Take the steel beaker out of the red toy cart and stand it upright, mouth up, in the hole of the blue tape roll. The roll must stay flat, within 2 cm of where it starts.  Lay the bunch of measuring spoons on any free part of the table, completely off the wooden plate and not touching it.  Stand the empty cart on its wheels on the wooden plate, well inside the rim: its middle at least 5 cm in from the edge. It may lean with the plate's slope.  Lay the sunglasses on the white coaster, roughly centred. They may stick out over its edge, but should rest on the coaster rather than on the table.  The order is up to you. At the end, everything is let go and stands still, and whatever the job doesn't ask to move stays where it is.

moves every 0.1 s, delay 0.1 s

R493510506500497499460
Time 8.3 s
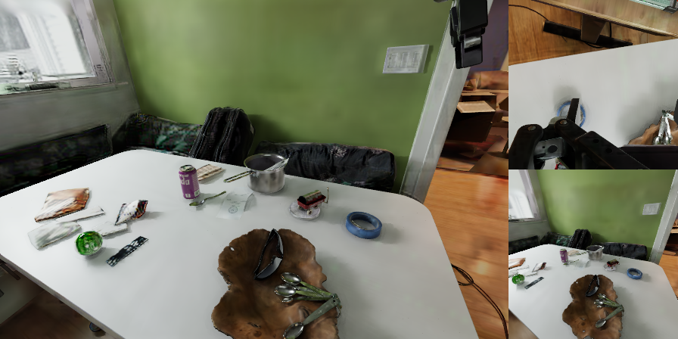C525 R589506350521595478441494419088e661429284

R485520512500493497460
R471538524501486494460
R459553534501479491467
R449561541501474488477
R443565545501471487486
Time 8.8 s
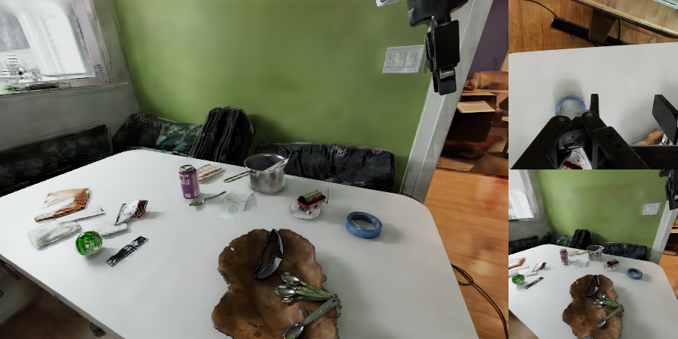C525 R582516354528594482452498412050e653430290

R440565547501468486500
R438563548501467486500
R438561548501466486500
R437560548501466486500
R438561549501466486500
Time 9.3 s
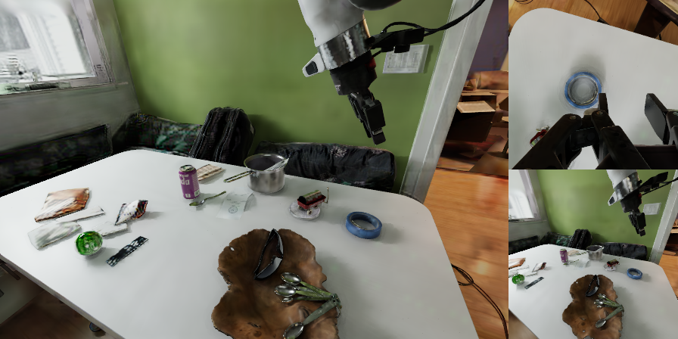C525 R564540368549587499490505401041e627438309

R438562549501467486500
R439563549500468486500
R439564549500468487500
R443566550501470487500
R447568551501472488500
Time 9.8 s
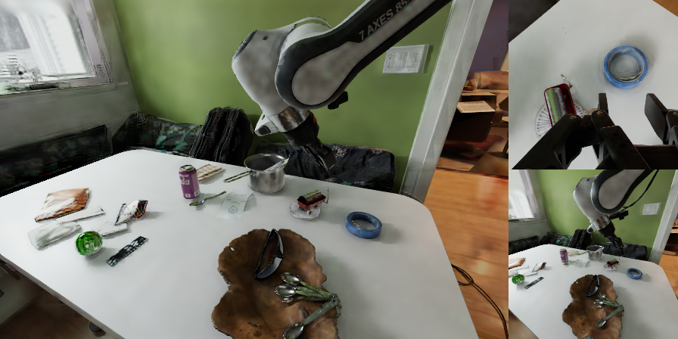C525 R545564382559578523533503406041e604458321

R462560546501477491500
R475551541501482493500
R485530530501489496500
R489512520501493498500
R490500513501496499500
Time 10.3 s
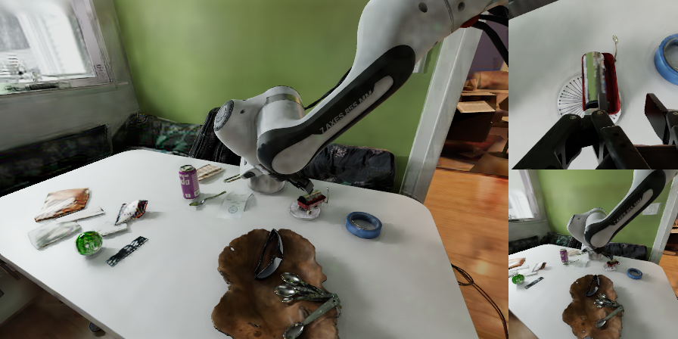C525 R536585394560571537554499416041e592478326

R490495509501497500500
R492495507
R495497506
R497499504
R499500503
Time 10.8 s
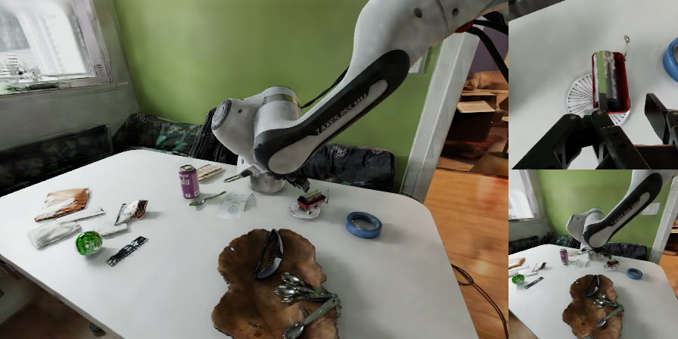C525 R533584396559571539556499417041e591480326

hold
hold
hold
hold
hold
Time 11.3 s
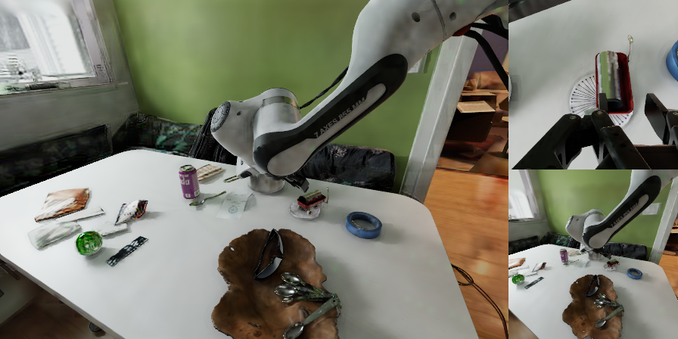C525 R533584397559571540557499418041e591481326

hold
R507501504
R513503510500499500500
R521515517
R527527521
R524533517
R519535511
R512529504
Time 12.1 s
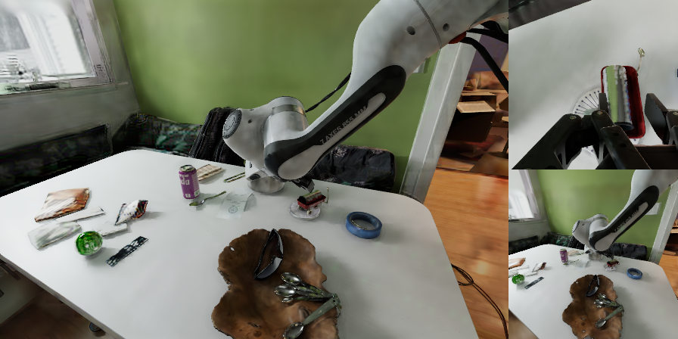C525 R540590404560569540557499418041e592482328

R506522500
R503516499
R503513499
R503511500501500503500
R503511501501500503500
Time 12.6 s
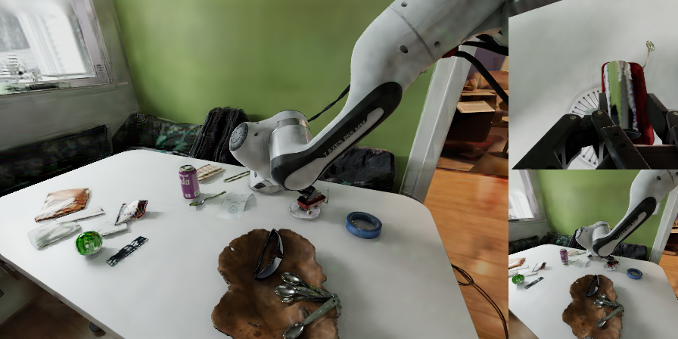C525 R542596405560569540558497419041e592484330

R503510500501500503500
R503509499501501503500
R503508499501501503500
R503506499501501503500
R502505499501501503500
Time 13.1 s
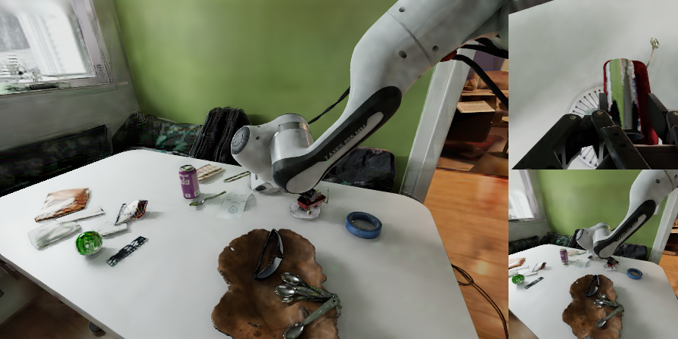C525 R542598405559569541559498419041e592485330

R502505498501501503500
R502505498501501503460
R503503498500501502460
R503501498500501501462
R502500498500501501467
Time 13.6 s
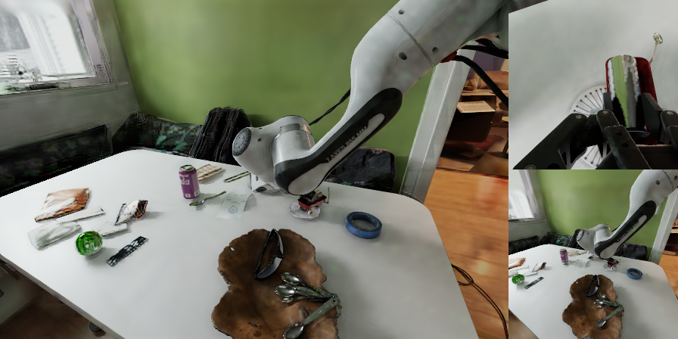C525 R542599405558570541558499419033e592485330

R502500498499500501467
R501500498499500501467
R501500498
R501500498
R500500498
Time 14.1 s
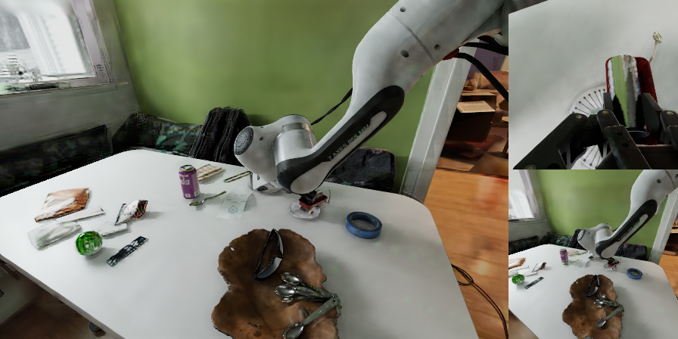C525 R543599405558570541558500419033e592484330

R499500498
R498500499
R497500499
R497500499
R498500500
hold
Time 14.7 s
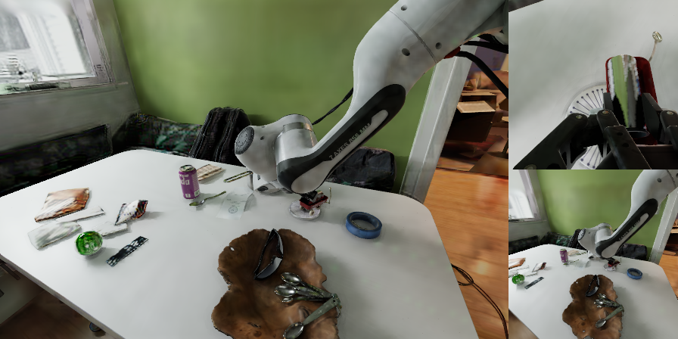C525 R543599405558571541558500419033e593484331

hold
hold
R500500500500500500514
R500500500500500500509
R500492500500500500509
R501483500
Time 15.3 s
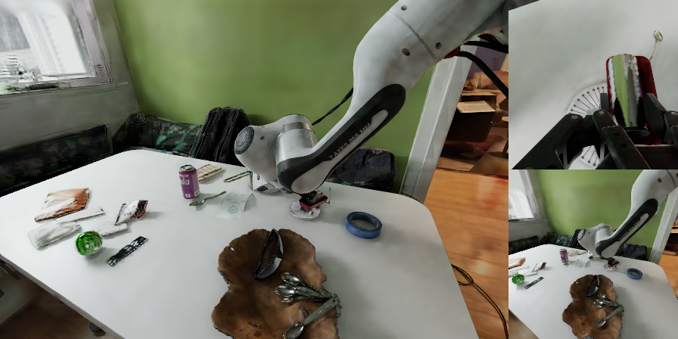C525 R542599404557571541558500419041e593483330

R502480497500499499500
R502479492
R505488492
R508496494
R509502498
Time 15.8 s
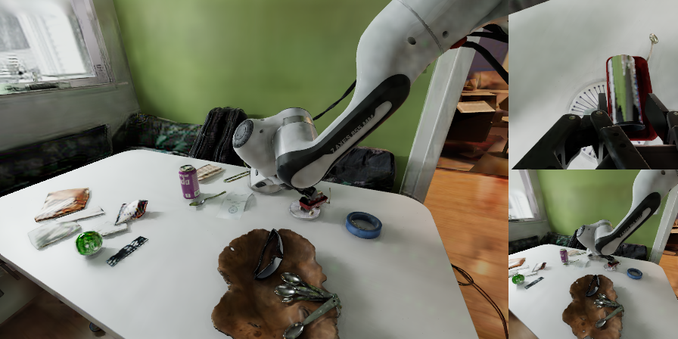C525 R541596403556572541559501419042e593481330

R509505500
R508505502
R506505504
R505504505
R504504505
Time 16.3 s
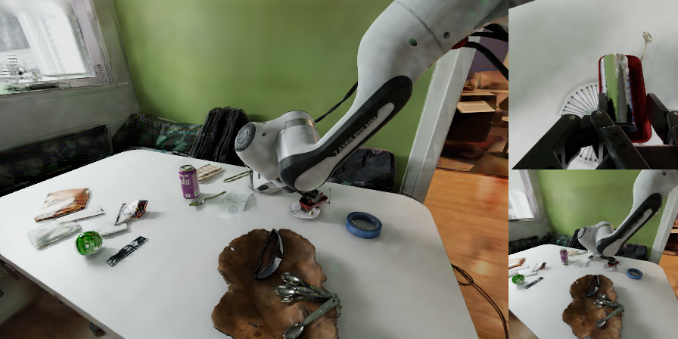C525 R543598402557572541559499419042e593481330

R503503505
R503503505
R503502505
R503502505
R503502505502499499460
R503501505502499499460
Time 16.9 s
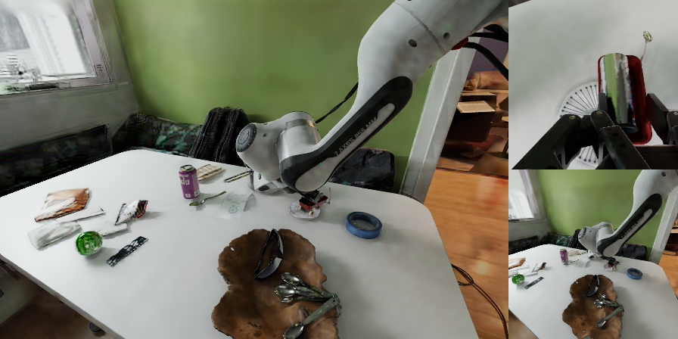C525 R543598402557572541559499419040e594481330

R502501505502499499461
R501501503501499499470
R500500501501500499471
R499500500500500499471
hold
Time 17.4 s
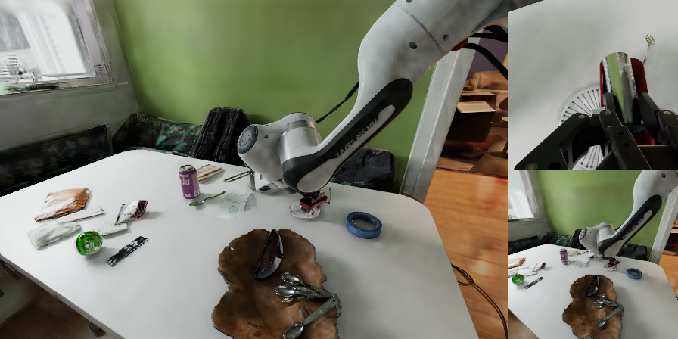C525 R544598403557571542559500420030e594481330

hold
hold
hold
hold
hold
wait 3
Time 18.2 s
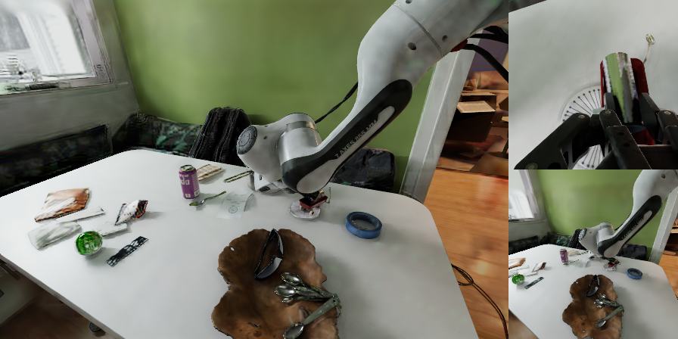C525 R544598404557571542560500420030e593481330

hold
hold
hold
hold
R501488499
R501474499
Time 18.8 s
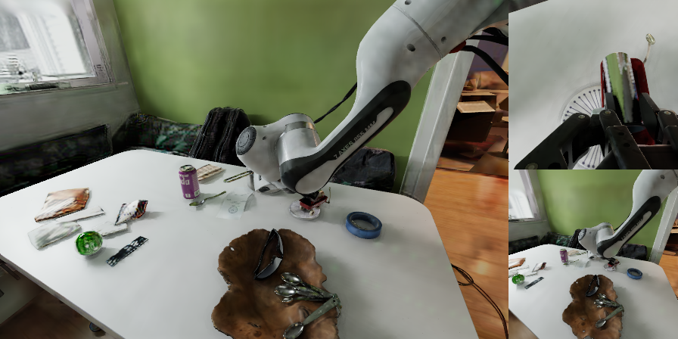C525 R544598404557570542560500420030e593481330

R502451498497501505490
R504430496495502510490
R514424490489504520490
R526427483485505528490
R540444476482505534490
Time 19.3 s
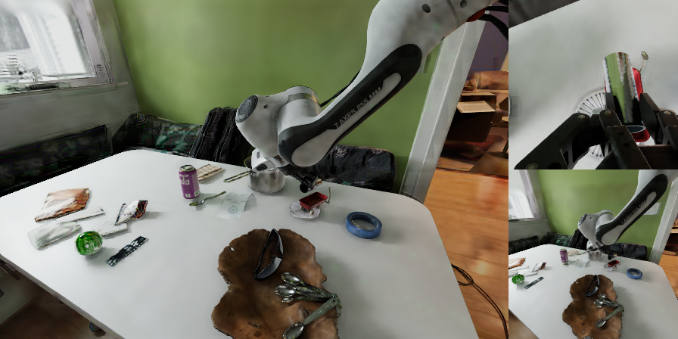C525 R541584404551578536557501418030e599471329

R551459471482505536490
R557477464482505537490
R558488460483505536490
R556497458484505536490
R554501459485505536490
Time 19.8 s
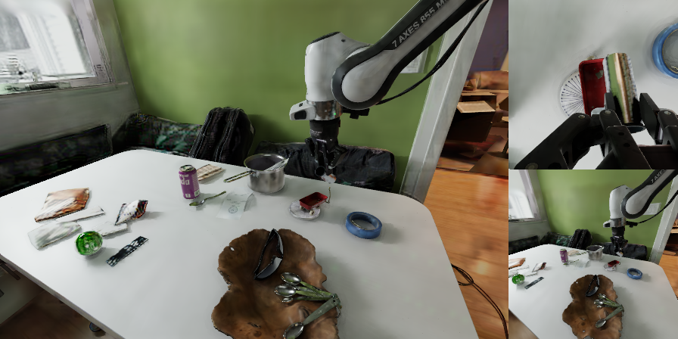C525 R553574399511599509549502413030e624448329

R551504463486505534490
R541502472492504524490
R541504476493505524490
R538509475492505524490
R531507479494504520490
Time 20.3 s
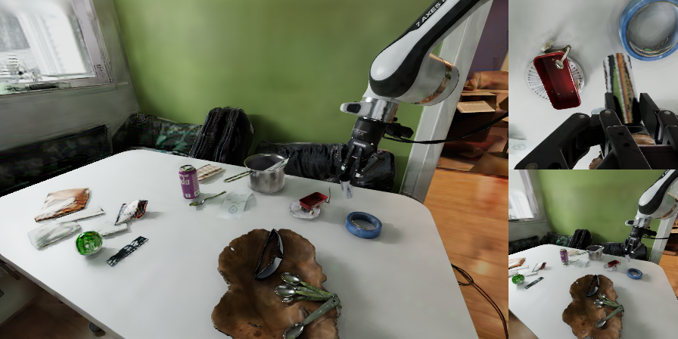C525 R566578390471595487542501409030e639441327

R539513480493504522490
R535517481492504521490
R531523479490504522490
R523519485493502515490
R514512489496501509490
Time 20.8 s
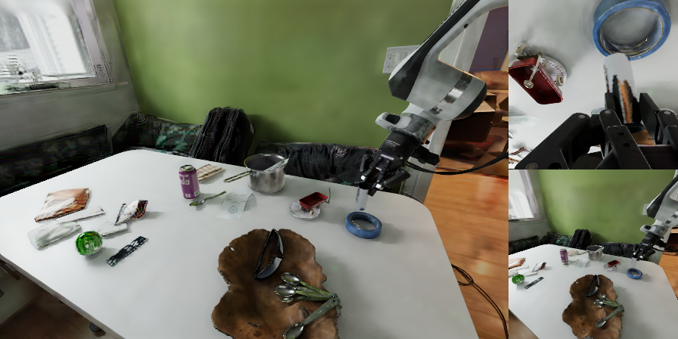C525 R577584384444580479536501407030e647441331

R505503492498500503490
R499496494
R498493495
R501493495
R504495496
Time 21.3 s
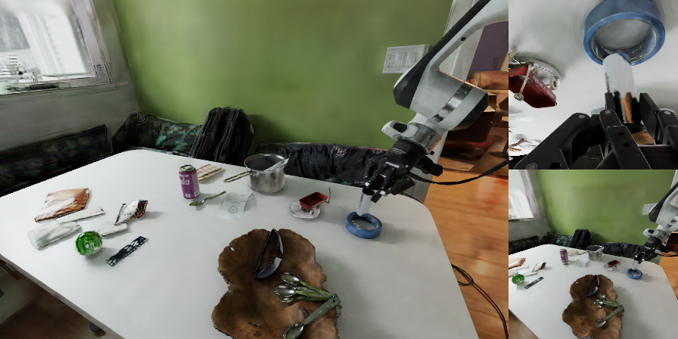C525 R578588383439576476536500407030e649444336

R506496497
R507497497
R506498496
R503498496
R501499497
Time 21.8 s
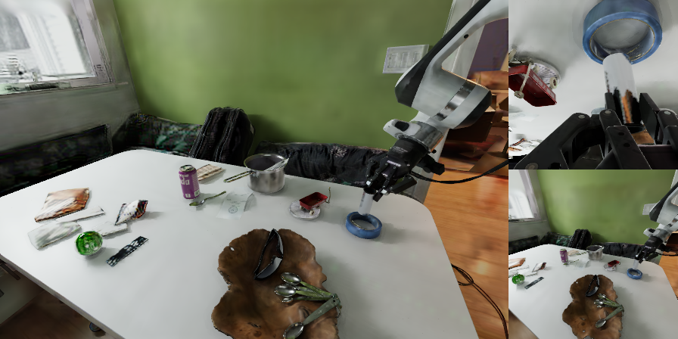C525 R579587382440576477536500407030e650443334

hold
hold
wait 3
R499510501
R500519501
R500527501
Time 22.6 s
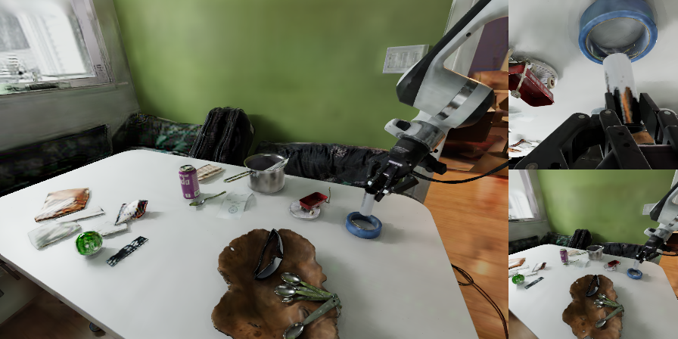C525 R579586381440577477535499406030e650443334

R500535502
R500536505
R499535507
R498530509
R497526510503499500490
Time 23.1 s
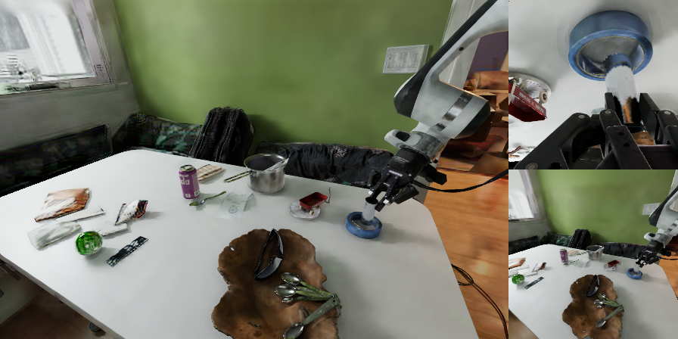C525 R580594379440576475535497406030e650446339

R497521510503499500490
R497516509503499500490
R497513509503499500490
R498512508503499500490
R499511508503499499490
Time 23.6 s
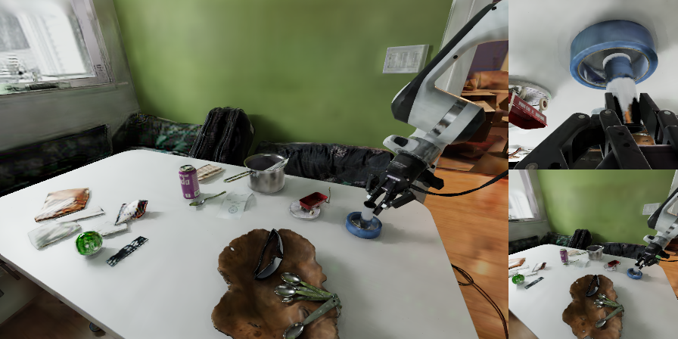C525 R579597380439575475535498406030e651449342

R499512508503499499490
R499511506
R498508504
R499505502
hold
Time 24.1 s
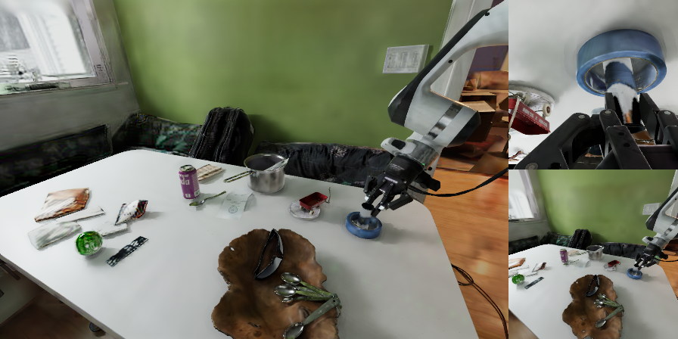C525 R579599382440576477536500407030e650451344

hold
hold
hold
R501500499500500500525
R501500499500500500525
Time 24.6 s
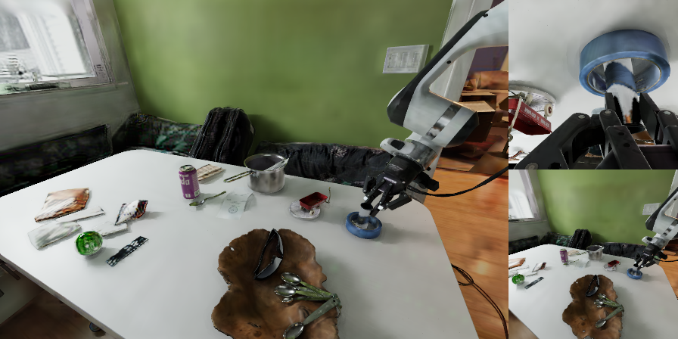C525 R579599382440576477536500407030e650451345

R501500499500500500525
R501500499500500500517
R500499499500500500507
hold
R500498499
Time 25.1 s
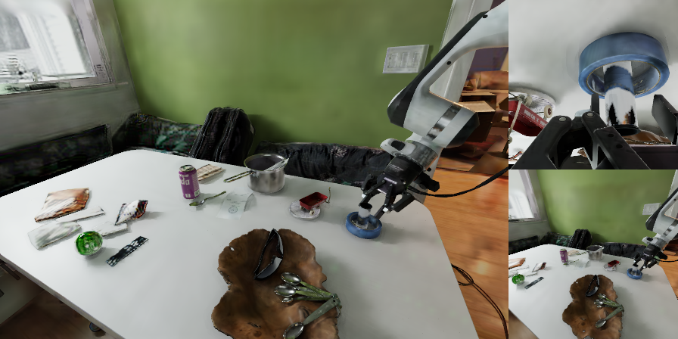C525 R579600382440576477536500407054e650451344

R500498499
R500498499
R500498499
R500498499
R500498499
R506486501
R511474503
R503459496499503496500
R493447485497505492500
R470451468495510483500
R454460455494513476500
R460474459496510478500
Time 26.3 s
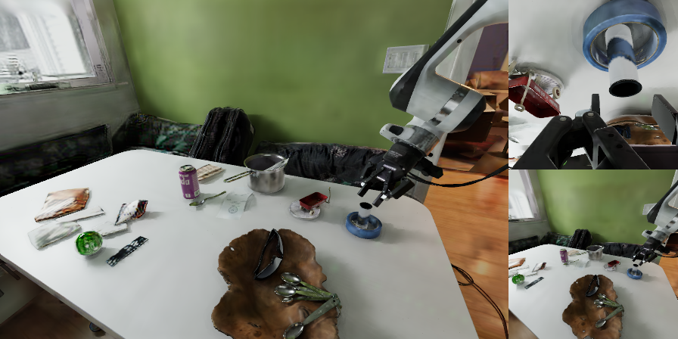C525 R575588381444580480529496404054e647444334

R464484462497511477500
R478492474497511481500
R480496479496513480500
R482499484497512481500
R475499483497513479500
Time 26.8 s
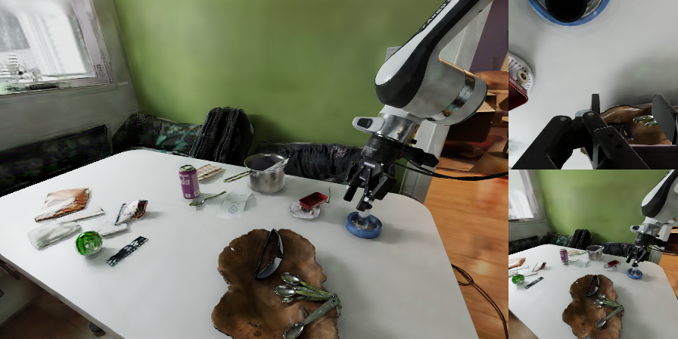C525 R559583366463591481515486402054e636438321

R474498485498512482500
R466497482497514480500
R473498485496513482500
R466500480495515477500
R475504487496512481500
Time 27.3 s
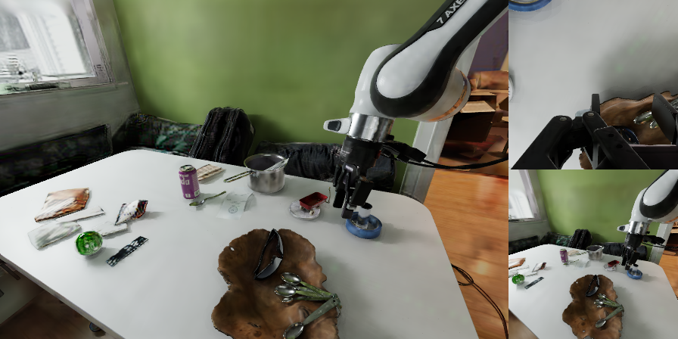C525 R548580357482597483497482402054e630439317

R465506482495515476500
R455510476494518471500
R444511470493522466500
R435517465494522464500
R432523464495522464500
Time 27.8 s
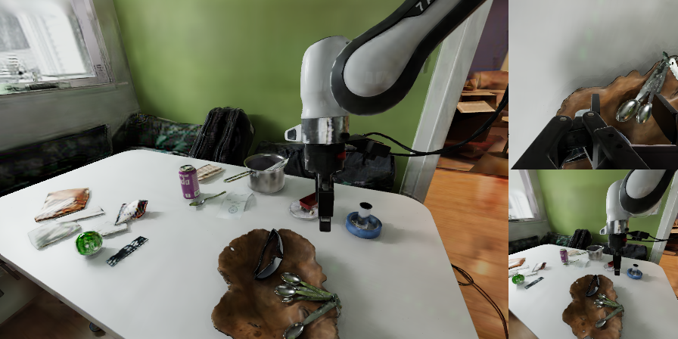C525 R532578342507597476472479406054e618446318

R447533474497518469500
R462540485499515474500
R481535502501510481500
R494525514502507487500
R501514519503504491500
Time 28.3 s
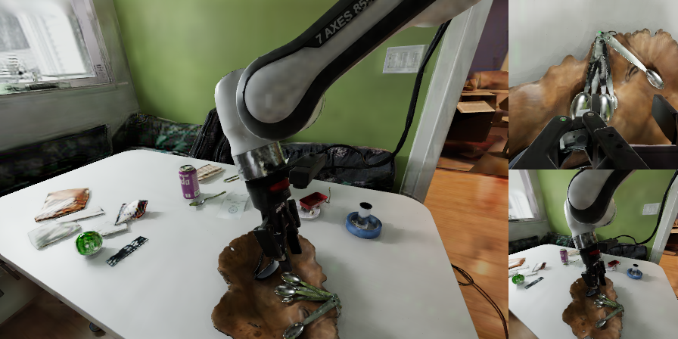C525 R515585327529590467452484414054e597465321

R504506520504503493500
R506503517504502494500
R507504514504501494500
R506506511503501495500
R504507507502501497500
